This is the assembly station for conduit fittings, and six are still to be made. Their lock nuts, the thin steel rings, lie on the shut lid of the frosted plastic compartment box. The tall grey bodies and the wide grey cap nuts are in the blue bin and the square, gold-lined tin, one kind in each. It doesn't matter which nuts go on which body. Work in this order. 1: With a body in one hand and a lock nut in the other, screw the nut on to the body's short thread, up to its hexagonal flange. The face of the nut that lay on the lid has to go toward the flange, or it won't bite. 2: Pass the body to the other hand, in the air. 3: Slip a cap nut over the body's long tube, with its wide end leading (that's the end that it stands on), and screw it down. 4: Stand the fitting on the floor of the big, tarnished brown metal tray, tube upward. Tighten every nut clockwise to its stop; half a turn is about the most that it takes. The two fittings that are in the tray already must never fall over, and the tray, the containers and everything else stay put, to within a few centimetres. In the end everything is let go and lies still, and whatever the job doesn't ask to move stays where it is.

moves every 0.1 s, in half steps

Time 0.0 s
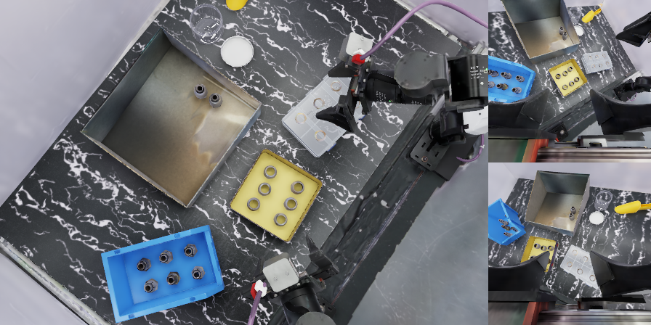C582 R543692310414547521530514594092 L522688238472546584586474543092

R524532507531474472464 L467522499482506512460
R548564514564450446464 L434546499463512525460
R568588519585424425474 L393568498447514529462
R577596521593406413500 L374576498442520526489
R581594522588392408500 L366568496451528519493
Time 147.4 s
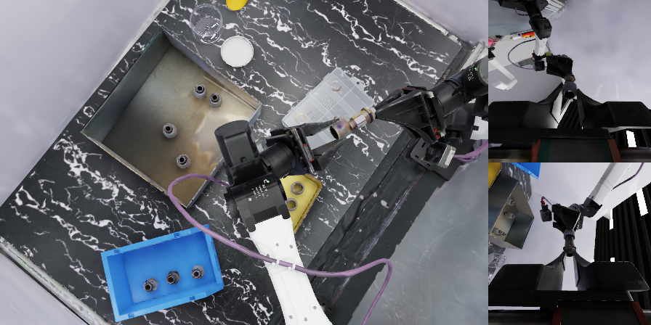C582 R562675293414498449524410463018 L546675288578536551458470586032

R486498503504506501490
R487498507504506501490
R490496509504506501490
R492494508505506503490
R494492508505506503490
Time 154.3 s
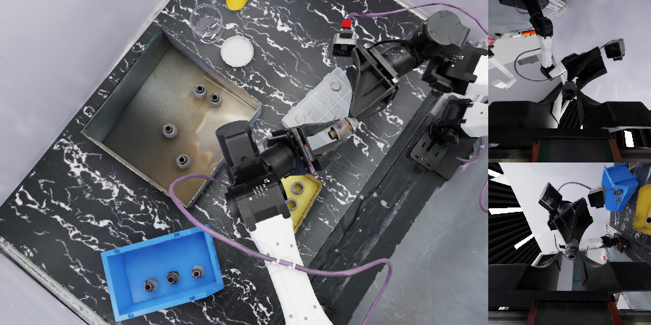C582 R550672294416498446510598481036 L547676288579536550459471586032

R545510518506498499500 L463514480503500514490
R528534522525506502520 L423544493508494543490
R508562519544510504520 L391574508510488572490
R486588511562510502515 L353600521512488598490
R474598514574510501500 L335616523509492611490
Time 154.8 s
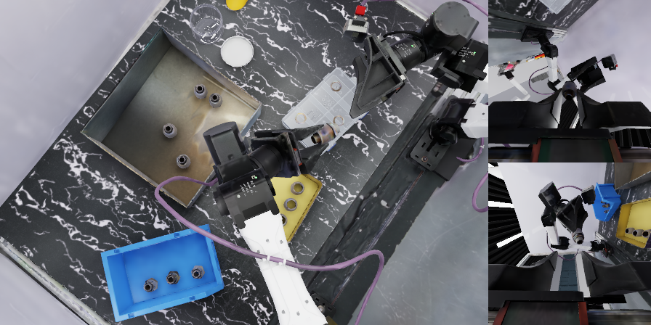C582 R552676298413503451503600501056 L538685288566554552470455584032

R469598517586508501500 L328620519502504618490
R469602515594502499500 L321620514495512622490
R475604518601494495500 L317618507487520624490
R482608519607488494500 L311616500481526623490
R490608519611478491500 L308610495472532619490
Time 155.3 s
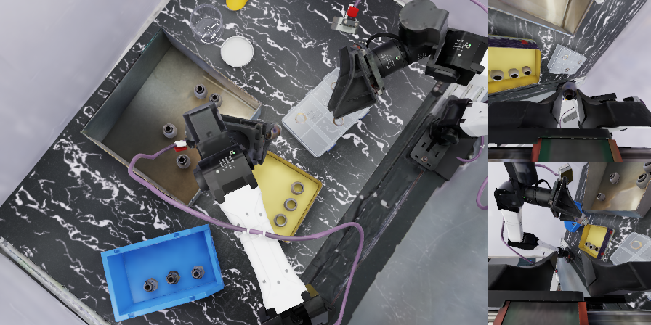C582 R545689301412526460500584554056 L514706294523585546515450585032

R496608519614470488500 L308604493465536617490
R503604520616458486500 L314598493459540610490
R507600523617448483500 L322596492454540605490
R514596524616436480500 L342590501459534589490
R520594524616426478500 L360584514465530580490
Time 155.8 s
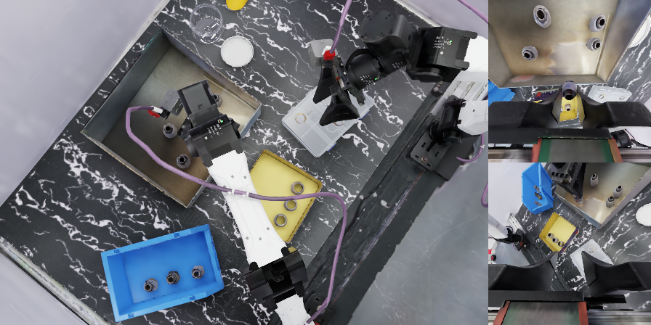C582 R541703304424556466483533593056 L490727296482595526556488582032

R524590525613414474500 L398582519483516553490
R528586524610404471500 L425580521499504531490
R530582524605394466500 L449570499500496516490
R532578523602384462500 L461560482496494509490
R534574523595376456500 L460526487498492511490
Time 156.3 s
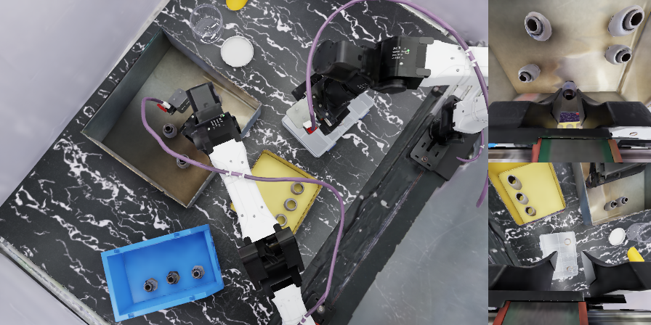C582 R539715307451584476433482572056 L486745296475595519563501578032

R534570523589370451500 L457504493503492512490
R533568519578368447500 L454488498505492513490
R533566517569366443500 L456488496503492512490
R527566512555382446500 L457486491502492510490
R520564508544396449500 L457486491502492510490
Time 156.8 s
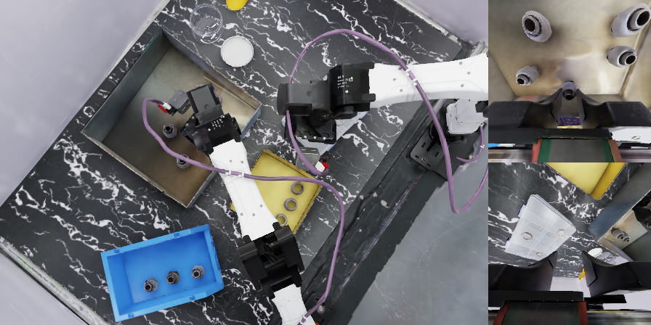C582 R536727309486599495401486499056 L485747297473594519563502578032

R521566501525436464500 L461486492502494510490
R520566497511468477500 L470486495502494508490
R534556498502488483500 L476488495501496506490
R547554499500496482500 L483488496
R549544497499498480500 L492490500
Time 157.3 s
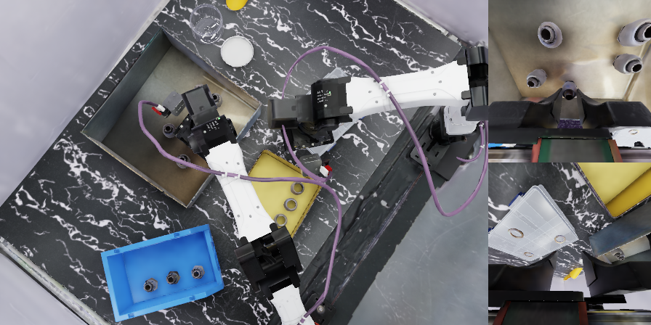C582 R535736308493600500402494480056 L481746296469593518561505579032

R545530498500498482500 L499490504
R540524497500498482500 L503490505
R543524498500498482500 L503490505
R543524498500498482500 L503490505
R542524496500498482500 L503490505
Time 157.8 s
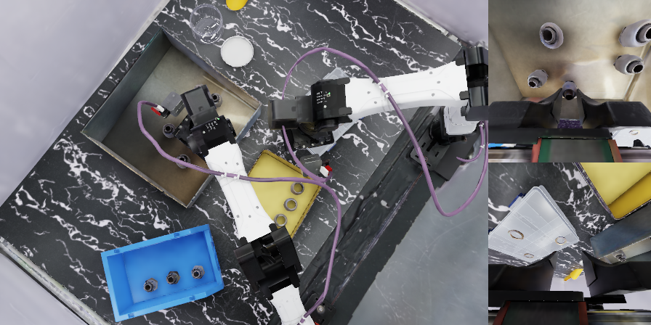C582 R536737308494600500402494479056 L481746296469593518561505579032

R538520497500498484500 L503490505
R530514497499498486500 L503492505
R522506499500498490500 L503494503
R514502499499500494500 L504496501
R508500500 L504496501
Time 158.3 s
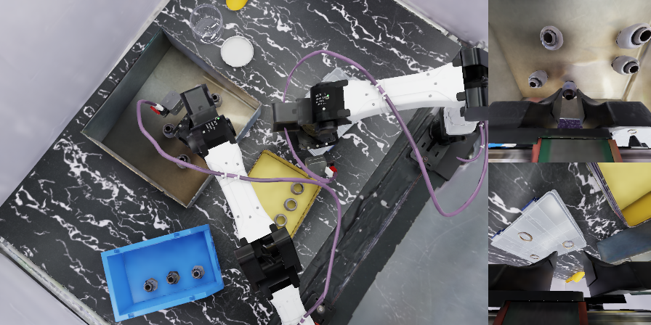C582 R539739308500600501402500479056 L481745296469593519561504579032

L504498499
hold
L502504498
L502504498
L503504497
L504504499
L504504499
L502504498
L502504498
L502504498
L502504498
L502504498
L502504498
L502504498
L498512502502500500490
L497522505
L497532505
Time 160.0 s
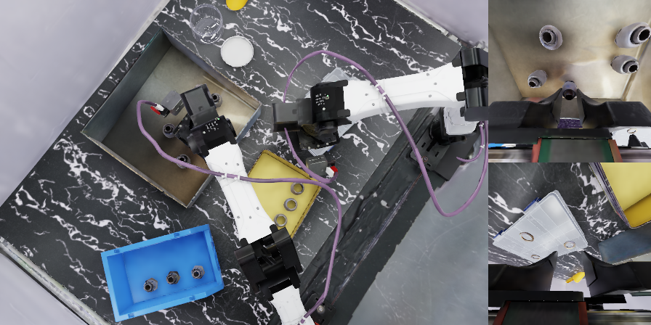C582 R540739308501600501402501479056 L481746296469593520561503579032

L499536504
L498534502
L500530500
L500528500498500500490
L500530500
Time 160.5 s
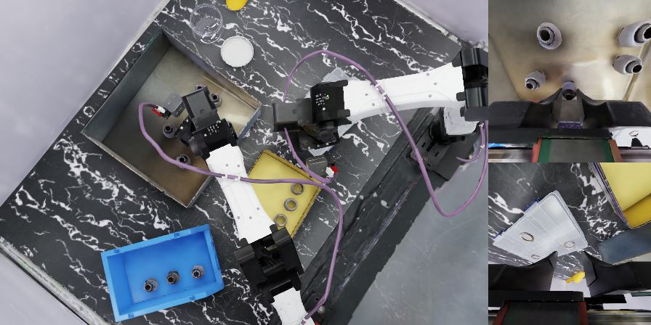C582 R540739308501600500402501479056 L481747296469593521561503579032

L503528493493500497520
L504528489491500496520
L510502479488498494519
L516476472487500495500
L516440472489496496500
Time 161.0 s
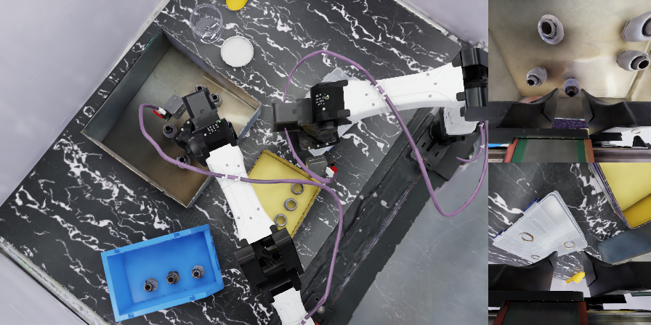C582 R540739308501600500402501479056 L482746294470594517561505579050

L514408480494492499500
L491398453497466507492
L473402420497442513492
L456422373491422516494
L444440347488408519500
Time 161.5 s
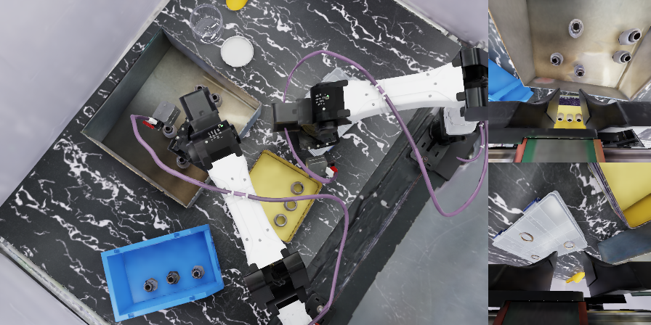C582 R540739308501600500402501479056 L481728285464592512544505590043

L431460323487400524500
L427470316486396528500
L433474314487396534500
L436470318490398539500
L437478315492400545500
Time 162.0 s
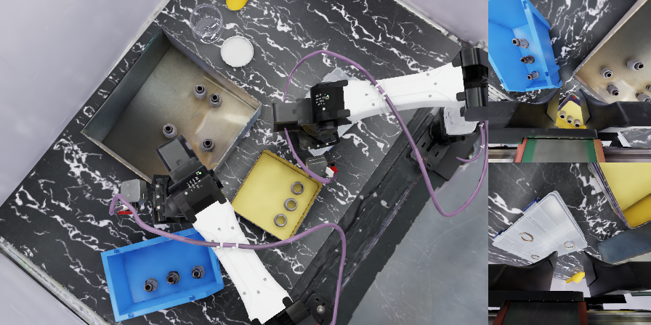C582 R540739308501600500402501479056 L470719254452586484486511598043

L437484315490402547500
R497506503500494502500 L441508321484410547500
R493512504501490504500 L445526330479414544500
R493518504501492504500 L455556348474428537500
R494522501 L459572366472438531500
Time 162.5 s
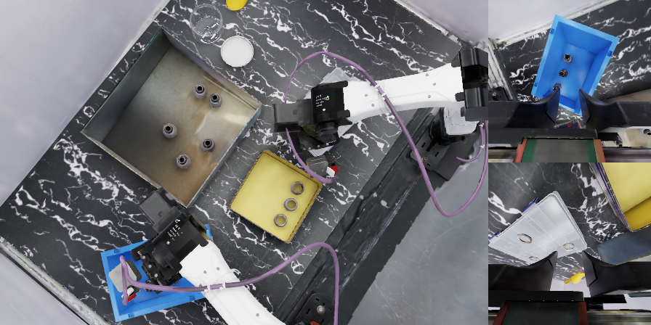C582 R540741308500600500403500476056 L462722223452574453438509578043

R496522501 L472576412478462521500
R497524503500498500500 L479574453485480514500
R500520502 L488564476487492505500
R500518502502498498500 L496556481486496501500
R505518503 L496544481484498500500
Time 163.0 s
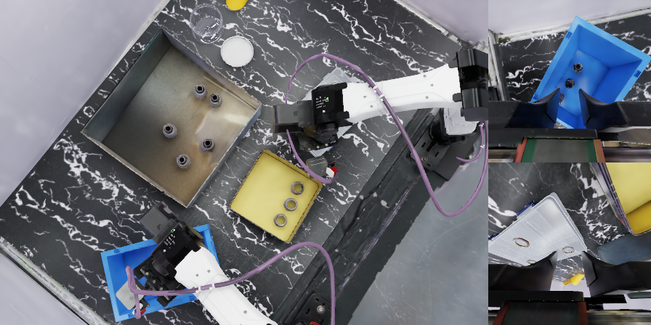C582 R540743308499600500403499476056 L461731216454570445429508570043

R503514503 L496536481484498500500
R503514503 L494528481484498500500
R502512502 L496526481484498500500
R502512502 L497526480483498498500
R502512502 L497524478483496498500
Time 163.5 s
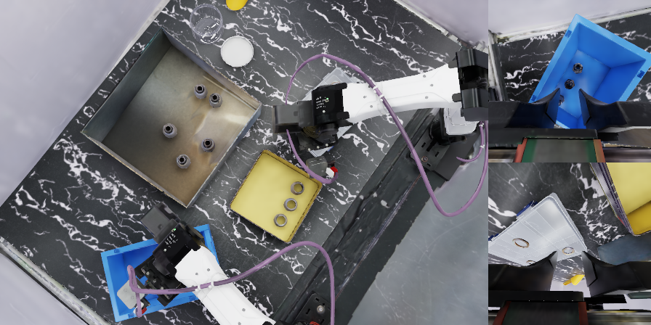C582 R540743308499600500403499476056 L461733216454569444429509570043

R503512503 L498522482485496497500
R503512503 L499512486490498500500
R503510503 L499502488
R502510502 L500496492
R502506502 L500494498
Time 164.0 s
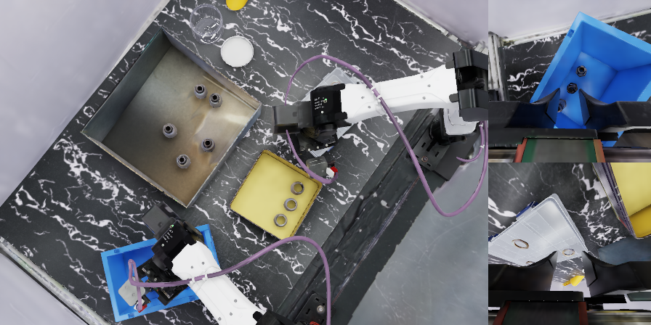C582 R540744308500600500403500475056 L460736213454566440429514569043

R502504502 L500494500
R500502502 L500494502
L500496502
L500496502
L500496502
L500496502
L500496502
L500496502
L500496502
L500496502
L500496502
L500496502
L500496502
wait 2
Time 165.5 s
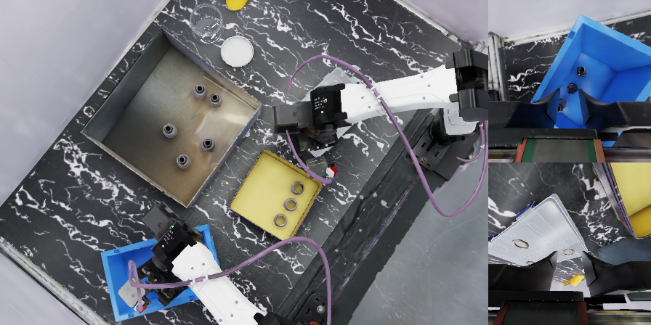C582 R540744308500600500403500475056 L460735213454565440428513569043

hold
hold
R502502500500500498486 L492514510505504503500
R502502500500500498486 L486526518510508508500
R502502502500500498482 L487540515510508508500
R504502499500500498491 L496550509507506505500
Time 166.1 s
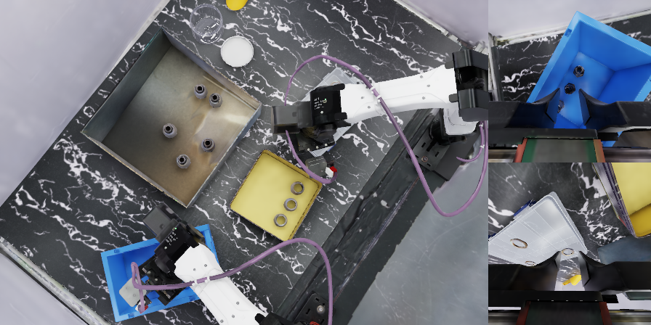C582 R539744308499600501403499475039 L460737214452566442429509570043

R506502499499500496487 L499554506
R506502499499500496492 L499554504
R506502499499500496487 L502550502499502496500
R508502498497502497492 L506548499497502495500
R508502498497502497473 L506540499496502493500
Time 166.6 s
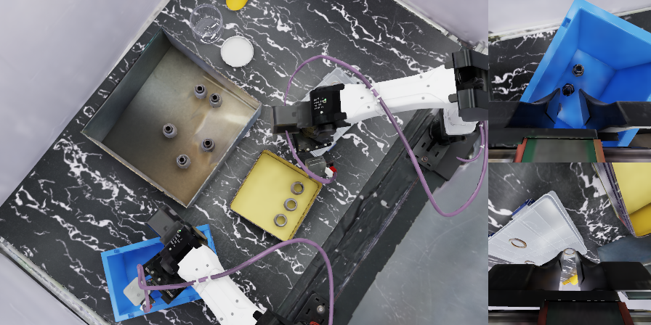C582 R539744309499600502403499475028 L459742214450566444429506570043

R508502498497502497474 L507540496494502493500
R508502498497502497474 L507538496494502493500
R508502498 L507536496494502493500
R508502498 L507534496494502493500
R508502498 L507534496494502493500
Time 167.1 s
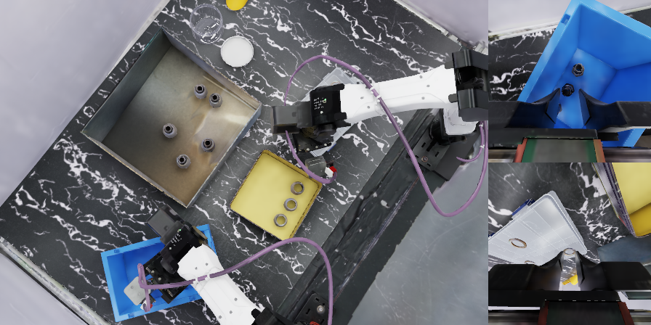C582 R539744309499600502403499475027 L460743214450566443429507570043

R508502498 L507530496496502493500
R508502498 L504518499
R508502498 L500506502
R508502498
R508502498
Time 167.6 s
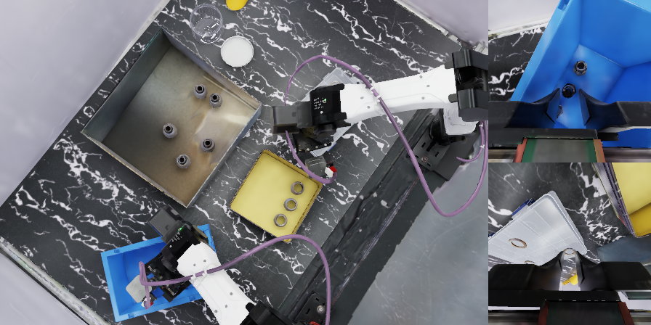C582 R539744309499600502403499475027 L460747214451566443430510571043

R508502498
R508502498
R508502498 L502498500500500500460
R508502498 L502498500500500500460
R508502498 L502498498500500500469
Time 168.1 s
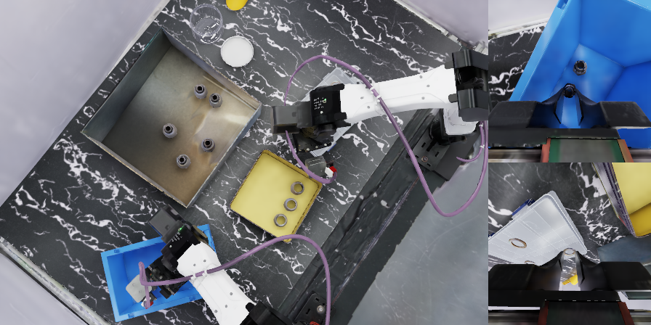C582 R539744309499600502403499475027 L460747214452567443430510571025

R508502498 L502498498500500500476
R508502498 L502498498500500500476
R508502498 L502498500500500500476
R508502498 L506484492495500497490
R508502498 L513468487492500494490
R518488498498502492490 L521446491495502487490
R528474498497502488490 L524424497498504484490
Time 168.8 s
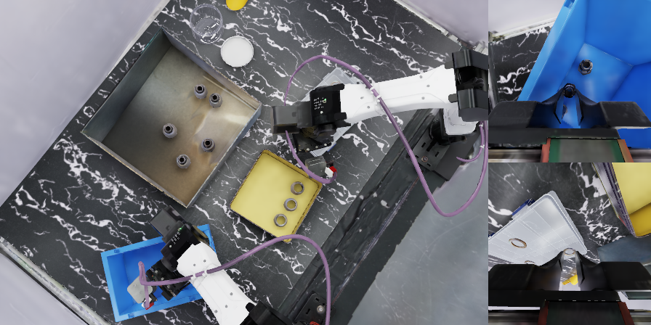C582 R539744309500600502403500475027 L463745212455567441431516571025

R519446504500500492490 L544408533525514466490
R504418507504500499490 L569404560546524450490
R466392479517484531490 L600406580562538432490
R441376450531468556490 L621410589571548424490
R444364406541452579490 L636412594576558419490
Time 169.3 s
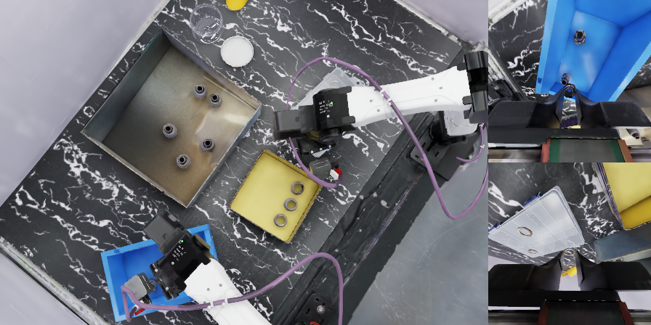C582 R538735305495599509406498467027 L475730223471591470448511585025

R444352373540444595490 L645412594580562418490
R455348367534450603490 L649404593585566421490
R458346368527456609490 L648396591589568424490
R468344368513466612490 L646388590594566427490
R477340366504470614490 L643382588597564429490
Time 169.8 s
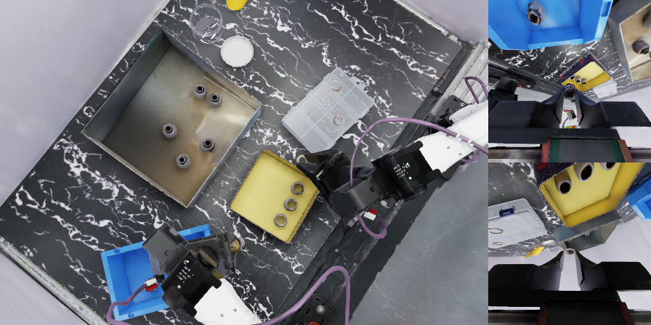C582 R537718276444582514435468431027 L499717237513598517482486597025

R492338368491478611490 L636378584597560431490
R502334374479484607490 L629376579597554433490
R509348385470490593490 L614386568586544437490
R514362398463492578490 L600400561575536442490
R489394435465498553490 L576434544546524461490
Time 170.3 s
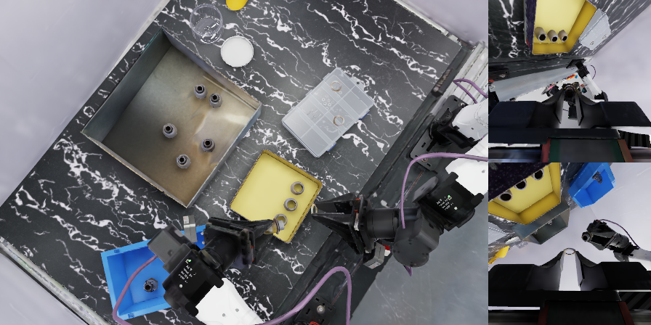C582 R540705252414552498468445423027 L516704246549574546495450586025

R468426466471504533490 L554464529523514476490
R457446491478508521490 L532480515511506485490
R457452502483510516490 L521484510508502488490
R469438499481508517490 L515482511508502490490
R478426495478504519490 L513480511508502490490
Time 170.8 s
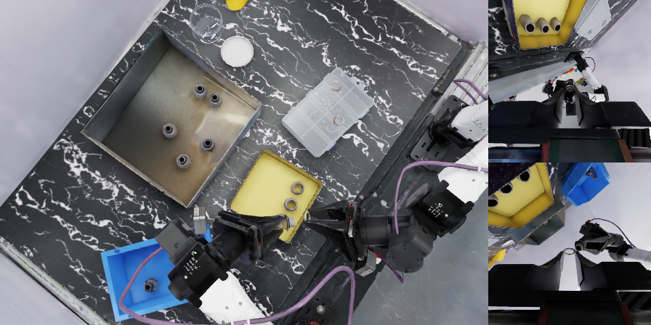C582 R537705249412547497471441425027 L521702248557568547496445583025

R484428493480504519490 L513480511508502490490
R487436495482502519490 L513480513508502492490
R488438494481502517490 L513482511508502492490
R488438494481502517490 L510484508506500492490
R489440496481504517490 L503490505505500495490
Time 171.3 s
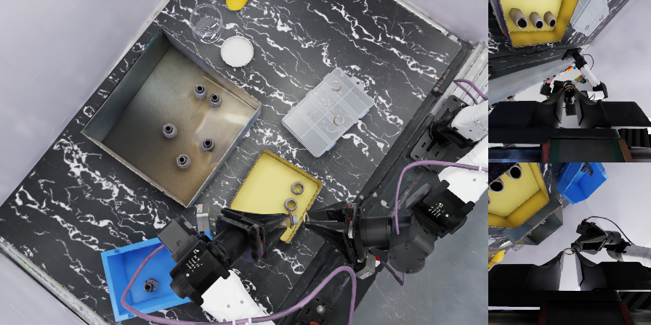C582 R535701248410544496473437427027 L523700249560564549495442582025

R491450498485502514490 L500494502
R498464502490502510490
R501478506495502505490
R503490505
R501500504 L496500501
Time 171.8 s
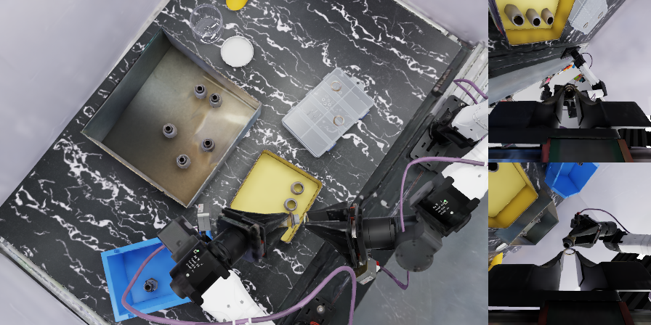C582 R534695247408538494476431432027 L523699249561563549494442581025

R500504502 L496500501
R500506502 L496500501
R500506502
R500506500
R500506500
R500506500
R500506500
R502508500
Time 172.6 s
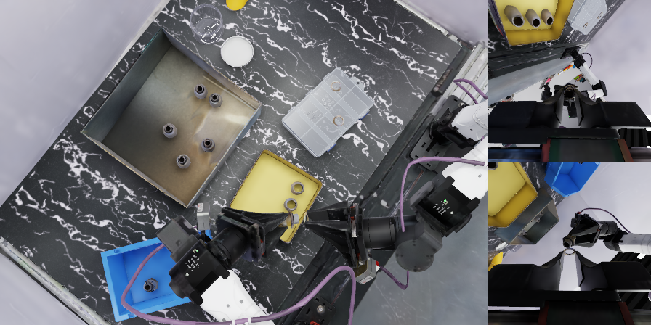C582 R534695248408538494476431432027 L523699250560563549494441581025

R502506500
R500506500
R500504500
hold
hold
R496506499510506510490
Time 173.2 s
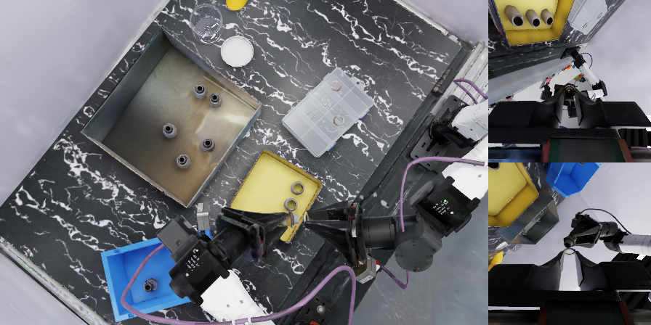C582 R535695248408539495475432431027 L523699250560563549494441581025

R494510499521512520490
R487510499519510518490
R487510499511508514490
R492508500506502507490
R492506500
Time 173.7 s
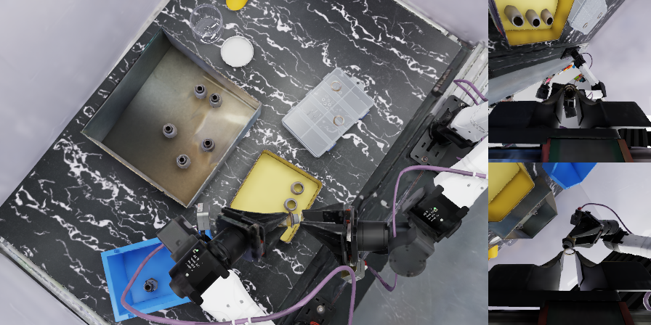C582 R532695248405532502476435428027 L523699250560563549494441581025

R494510499
R497512497
R498512498
R498510500
R498510500
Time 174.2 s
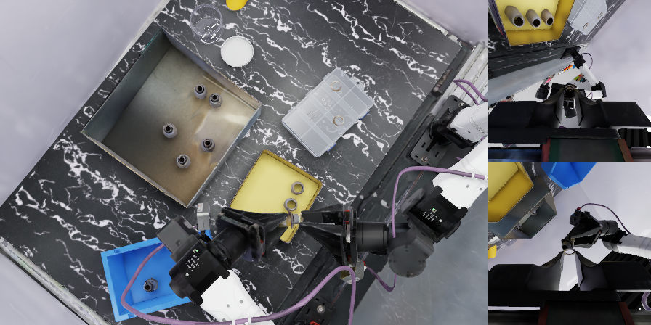C582 R532695247405531502477435428027 L523699250560563549495442581025

R498510500
R500512500
R500512502
R500512502
R502510502
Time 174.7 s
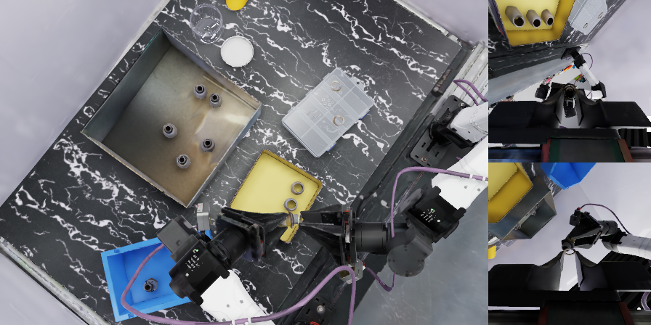C582 R531696247405531502478435427027 L523699250560563549495442581025

R500506502
hold
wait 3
R497502497
R494504493
R494504493
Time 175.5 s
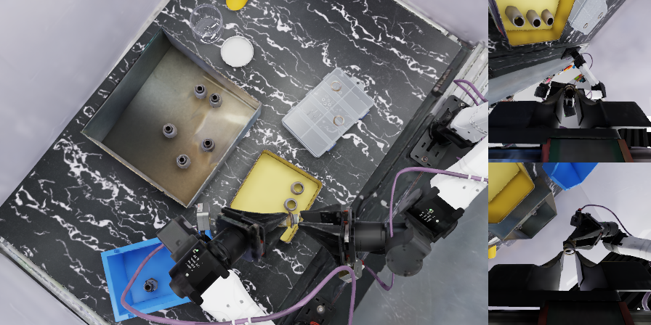C582 R531697247405531502477436427027 L523699250560563549495442581025

R496502493
R497496497492502502490
R495496497486506501490
R496500501472510502490
R495502503460514503490
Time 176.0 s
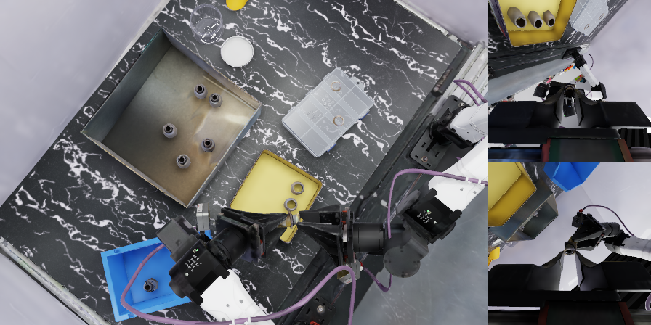C582 R531698247405532503476434429027 L523700249560564549495442582025

R497502503453514502490
R497502503451516501490 L502496502
R498502502451516503490 L502496502
R498504502455514500490 L502496502
R498506502461512501490 L502496500
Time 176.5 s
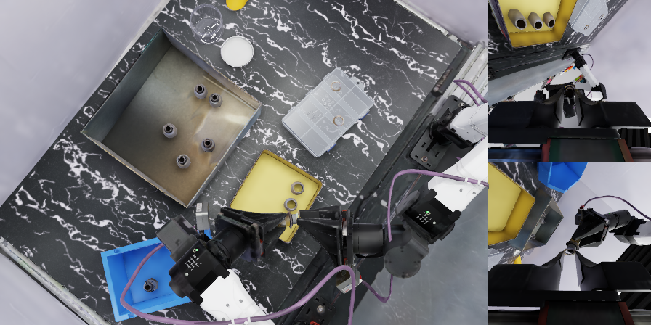C582 R531699248405530502473417450027 L522700250560564549496442581025

R500500500500500500490 L502496500
R500500500500500500490 L504496499
L504496499
L504496499
L502496500
R497504503498502502490 L504496499
R491508504495504505490 L502496500
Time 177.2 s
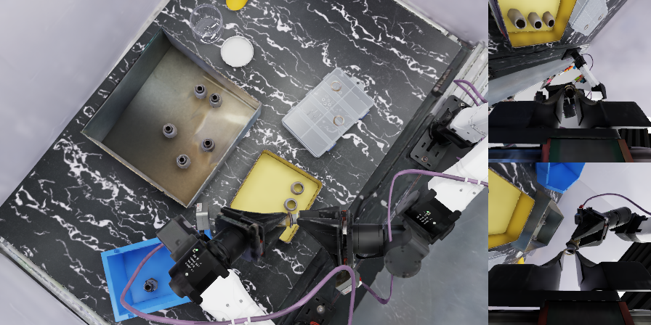C582 R531699248404529502473416453027 L522700250560564549495442581025

R489508505494504512490 L502498500
R489506505495502515490 L502498500
R489506505493498522490 L504498499
R491506504491496525490 L504498499
R488502503490494529490 L504498499
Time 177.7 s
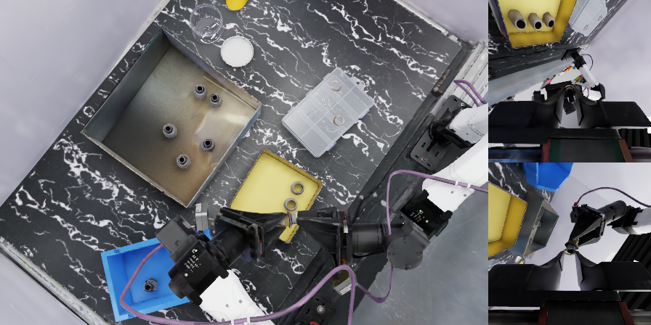C582 R530699248401517500484411457027 L522700250559564549495442581025

R488500503490492529490 L504498499
R490498500491490531490 L504498499
R490496500491490531490 L504498499
R492494500494490528490 L504498499
R491490498496490526490 L504498499
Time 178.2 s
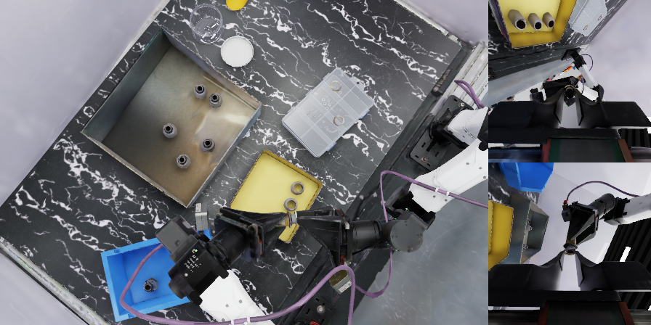C582 R530699248400499495503408462027 L522700250559564549495442581025

R494488499500494518490 L504498499
R494486499503496512490 L504498499
R496490499503496505490
R496496499
L496506499
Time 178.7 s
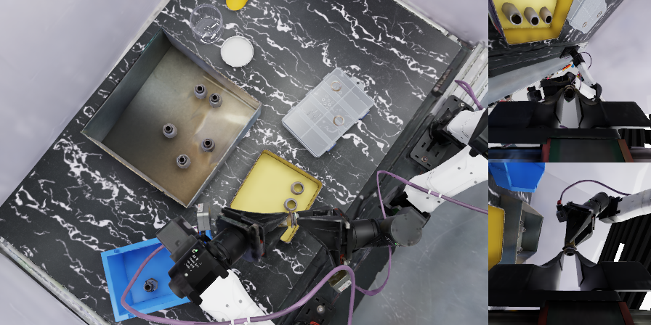C582 R529698248400493493509408462027 L523699250561561550493441581025

L496506499
L496506499
L496506499
L496506499
L498506498
L498506498
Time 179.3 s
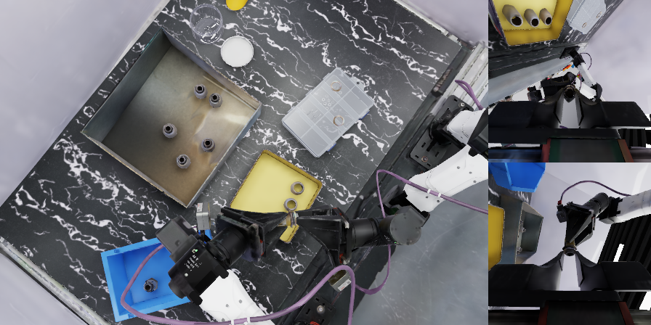C582 R529698248401493493509408461027 L523699250561562550494441580025

L498504498
L500504498
L500504498
L500504498
R500496500
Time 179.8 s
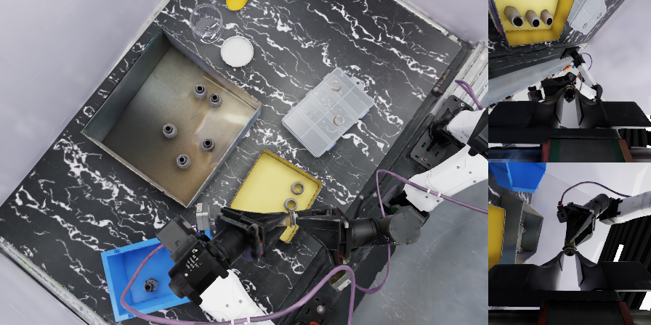C582 R529698248401494492509409460027 L522699250560562550494441581025

R500496500
R500494500
R500494500
R500494500
R500494500
R500494500
R500494500
R500494500
R500494500
R500494500
R500494502
R491508498472498494490
R481522496444496488490
R482522494411494486490
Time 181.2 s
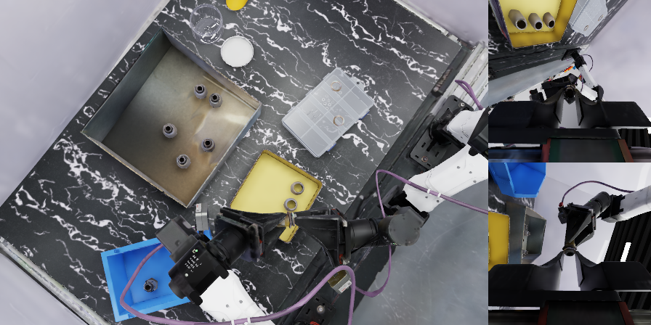C582 R528699247400494492508404473027 L522700250559564549496442581025

R487518495389494482490 L502496502
R492512492379494483490 L508492500501498494490
R496506491375492481490 L512486499502498489490
R498502490373492482490 L514484499501498487490
R498500490373490482490 L514484499502500489490
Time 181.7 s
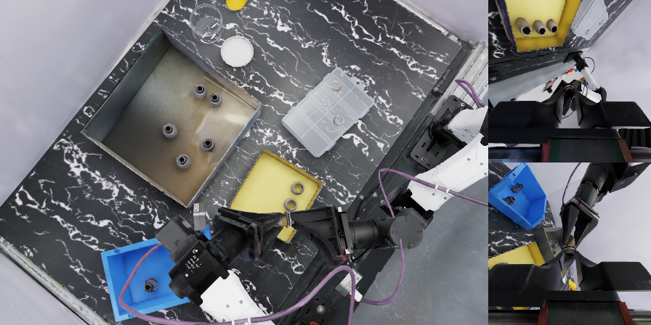C582 R527699247400496493501409542027 L521701250557567548498442582025

R500500490375490483490 L512484499502500489490
R502500489375488483490 L511486502502500489490
R502500489375488483490 L509488502502500491490
R499500488375488483490 L506490501503500493490
R500498490373486484490 L506492501
